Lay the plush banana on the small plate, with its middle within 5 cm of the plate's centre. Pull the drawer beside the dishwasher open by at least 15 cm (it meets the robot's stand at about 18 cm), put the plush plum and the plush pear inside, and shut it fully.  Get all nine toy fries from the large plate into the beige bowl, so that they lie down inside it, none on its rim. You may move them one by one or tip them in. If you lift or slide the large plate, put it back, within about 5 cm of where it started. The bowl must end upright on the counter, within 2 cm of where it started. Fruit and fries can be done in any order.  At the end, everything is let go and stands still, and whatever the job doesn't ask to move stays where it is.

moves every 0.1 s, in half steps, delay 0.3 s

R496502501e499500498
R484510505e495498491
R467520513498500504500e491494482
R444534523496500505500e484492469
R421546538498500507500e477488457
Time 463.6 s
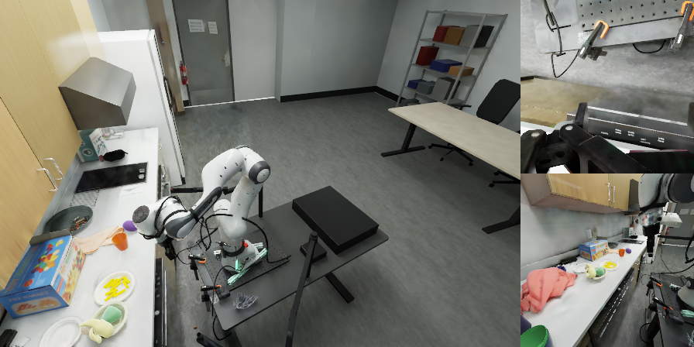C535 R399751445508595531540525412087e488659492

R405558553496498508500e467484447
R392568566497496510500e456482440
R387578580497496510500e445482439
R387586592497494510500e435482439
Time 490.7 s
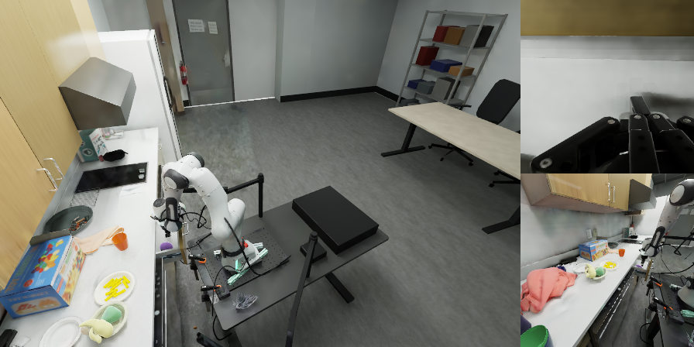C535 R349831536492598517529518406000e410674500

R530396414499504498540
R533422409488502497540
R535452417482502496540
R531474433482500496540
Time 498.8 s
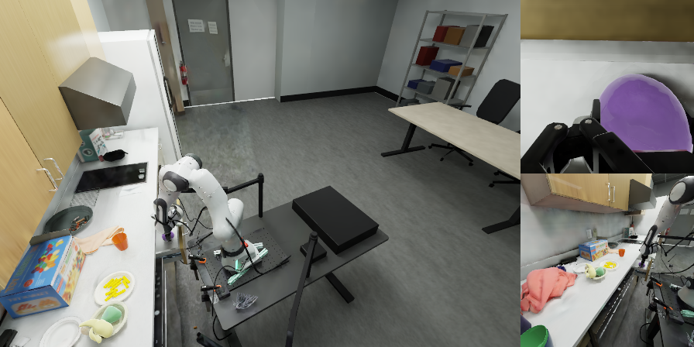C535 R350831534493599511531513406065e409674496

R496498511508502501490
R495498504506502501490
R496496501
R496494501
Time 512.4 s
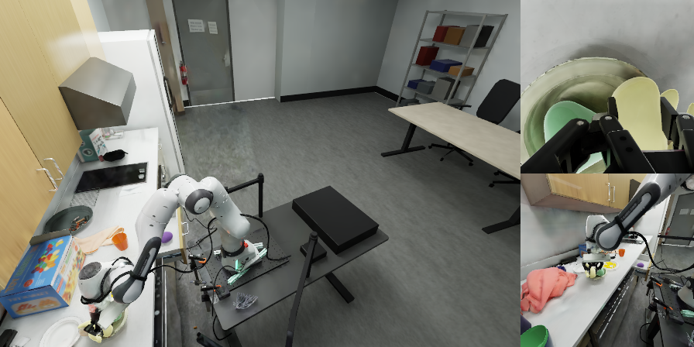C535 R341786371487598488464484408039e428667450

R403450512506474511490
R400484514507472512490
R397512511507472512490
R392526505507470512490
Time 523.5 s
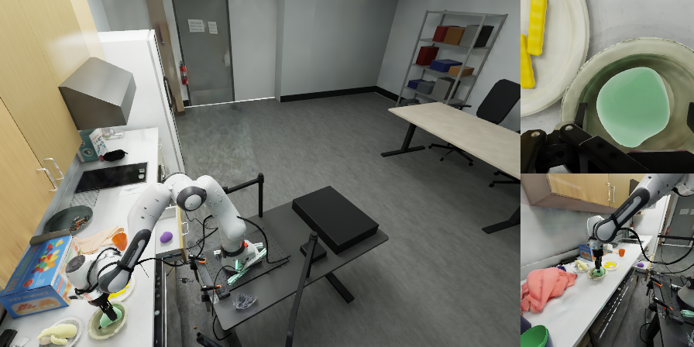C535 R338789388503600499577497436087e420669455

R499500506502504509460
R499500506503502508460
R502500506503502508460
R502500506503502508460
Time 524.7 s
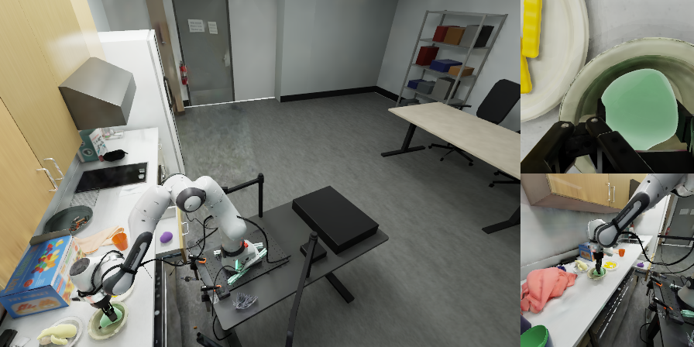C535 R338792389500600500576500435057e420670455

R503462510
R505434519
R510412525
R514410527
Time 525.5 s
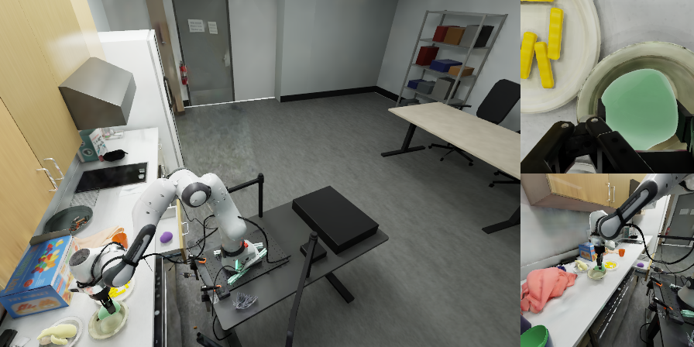C535 R338780392497600500575502434057e426665458

R507500502498496491490
R506500501498496491490
R503498500498496491490
R502496499498498494490
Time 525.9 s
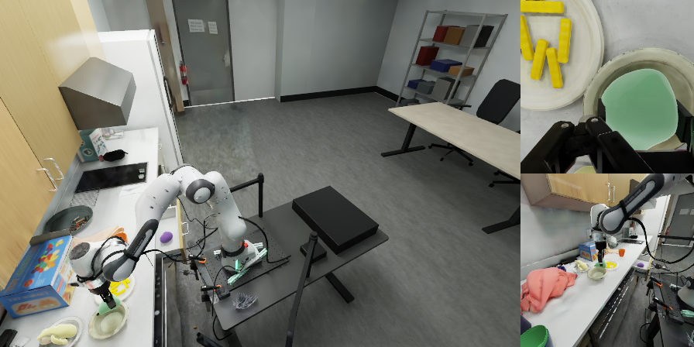C535 R339775394497600501575503434057e429663460

R499494496
R498494491
R498496491
R498498494
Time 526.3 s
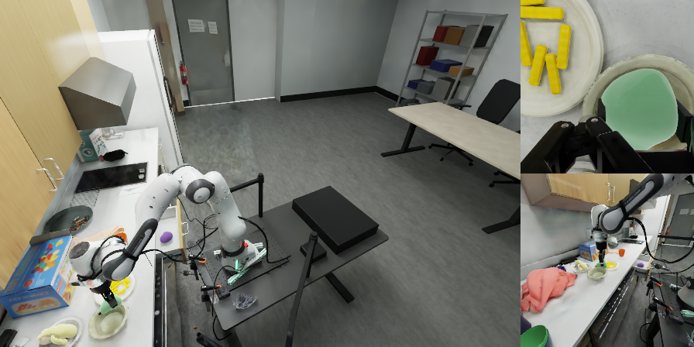C535 R340776395499600501575501434057e429663460

R498502497
R496504498
R497504500
R497504500
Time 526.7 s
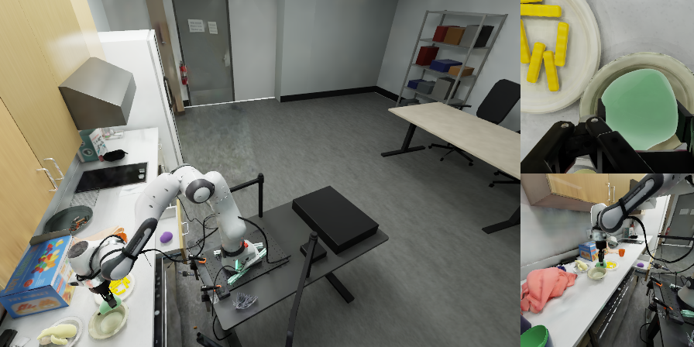C535 R340775394500600500576500435057e429663461

R492506519e498500504
R479506574501508502490e507492522
R467508654502518503490e523480546
R467512745505530504490e545468571
R483506707504524505490e549468560
R509504751503528508490e577460570
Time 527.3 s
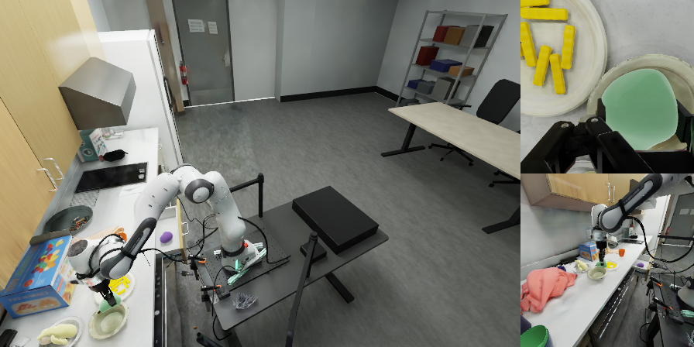C535 R338775398501600500574500433057e429663462

R545508781503534510490e603456572
R552506718502526509490e594464556
R582512747503532510490e614464556
R615518750503536510490e628468545
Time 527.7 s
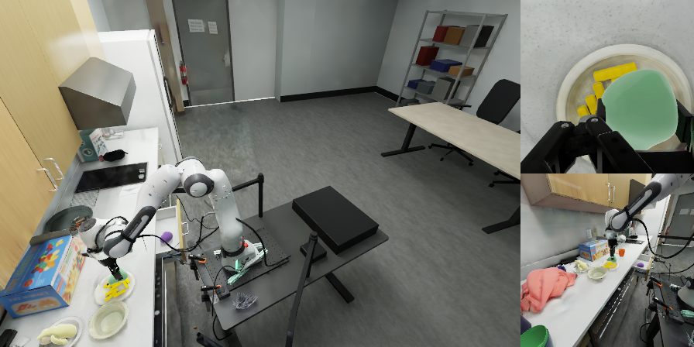C535 R332778433503600503563501422057e431660470

R601514683500528510490e608476532
R622518684500528510490e618480525
R631520659500528510490e619484514
R634522641500528510490e615488505
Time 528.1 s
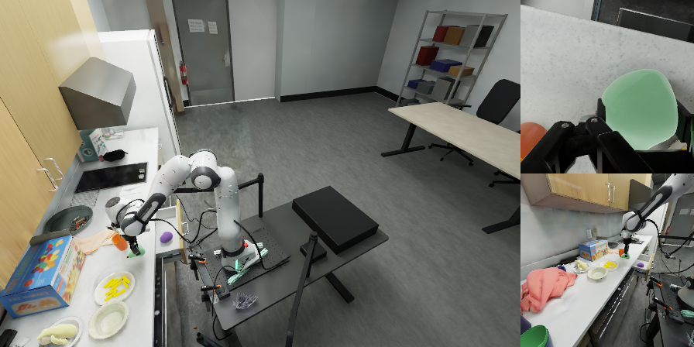C535 R340781471503600503548502412057e441656478

R611516604501520512490e598492500
R574506554501510512490e575496495
R541500517503504510490
R520496500502500509490
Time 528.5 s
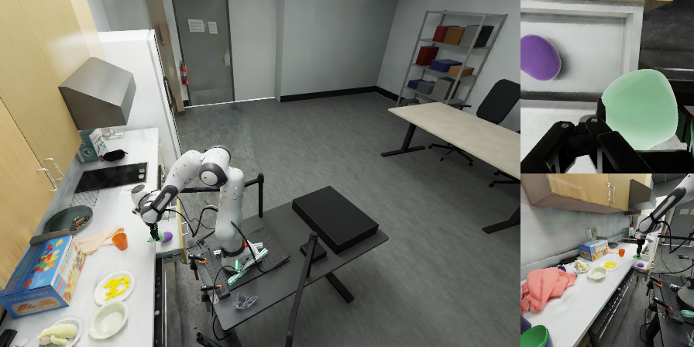C535 R356785496504600502533501406057e452654482

R510498497503498508490
R509498498503498508490
R509500498503498508490
R509498498502500506490
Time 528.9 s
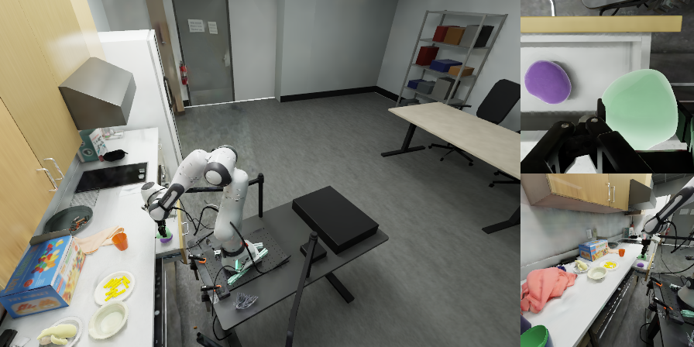C535 R363785501502600502530501405057e458654481

R507498499
R504496499
hold
hold
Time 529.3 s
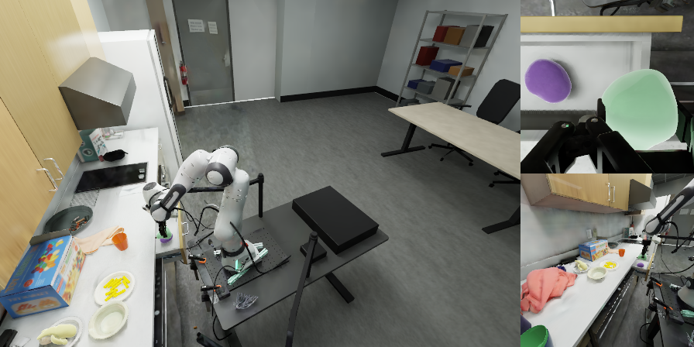C535 R363786501500600503530502405057e460654481

hold
R497502500
R497502500
R497502500
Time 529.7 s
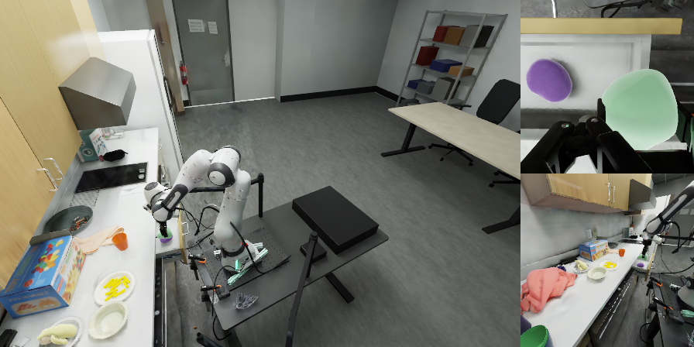C535 R364785501499600503531503405057e462654481

R497502500
R497502500
R496502501
R494530512
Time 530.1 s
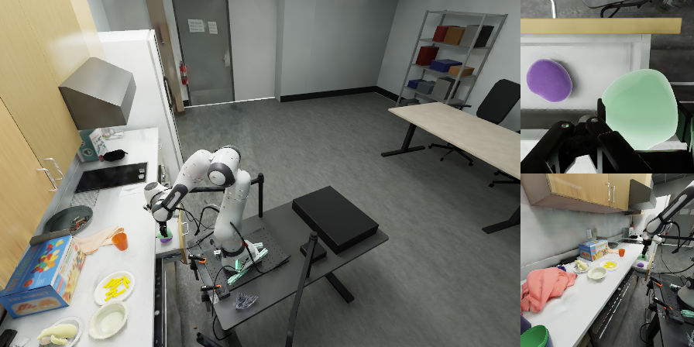C535 R364785501499600503530503405057e462654481

R490556523
R487582533
R487598538
R487604543
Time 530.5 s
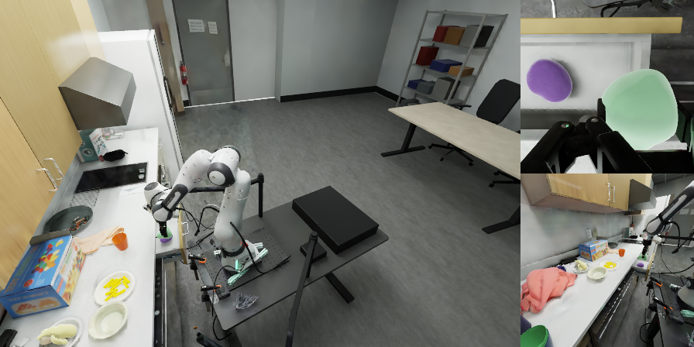C535 R364786501498600503530504405057e460654481

R490582536
R488580537
R483580541
R482582542
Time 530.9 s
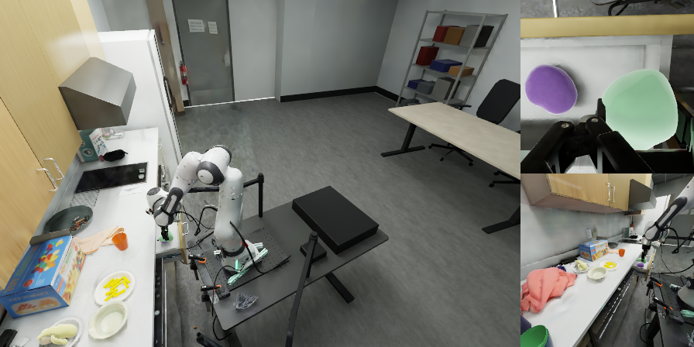C535 R362798505498600503528504404057e449655484

R483588541
R483592536
R485570527
R487566523
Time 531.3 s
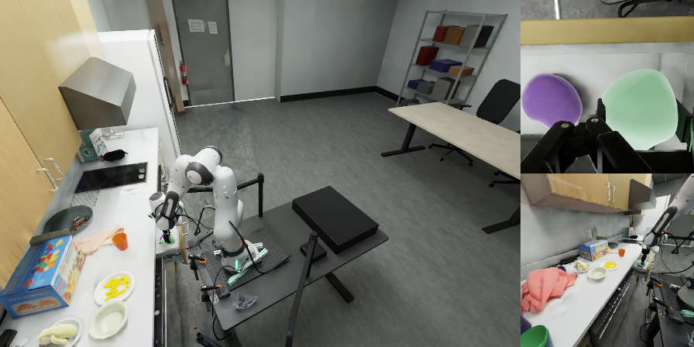C535 R362809509498600503528504404057e437658487

R487560520
R489554519
R489546516
R489540516
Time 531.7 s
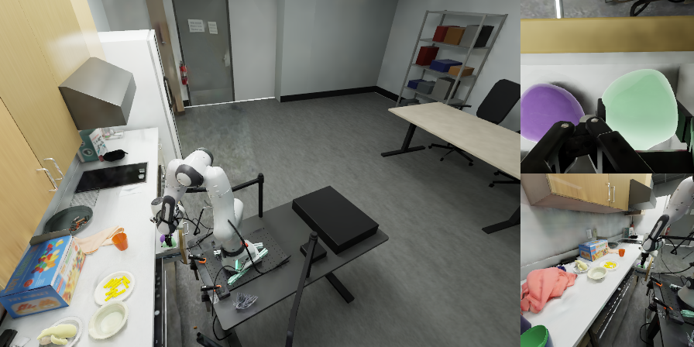C535 R361819511499600504529504404057e426662490

R490536513
R491532512
R491528512
R493528511
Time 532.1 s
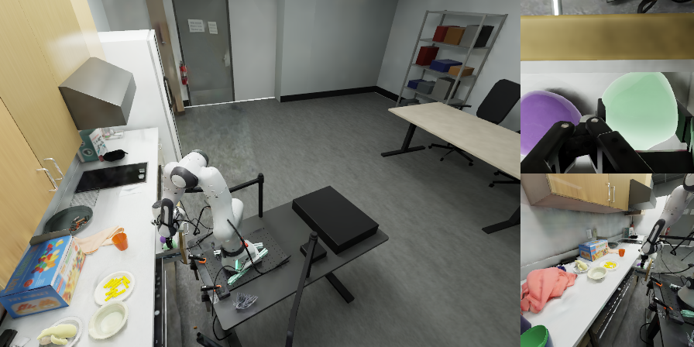C535 R360825513499600504529504404057e420666491

R492526509
R492526509
R492520509
R493514508
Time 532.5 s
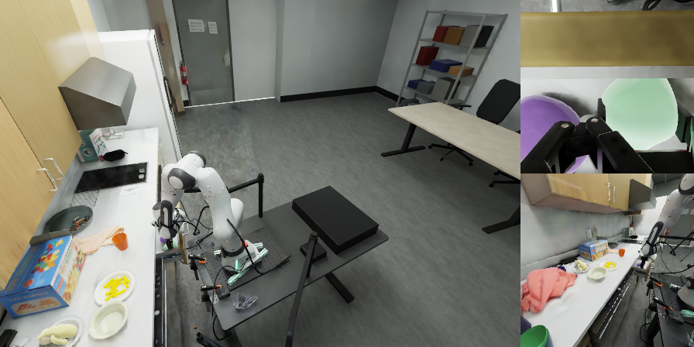C535 R360829513500600504529504404057e416668492

R492508506
R494506505
R494506505
R495506506
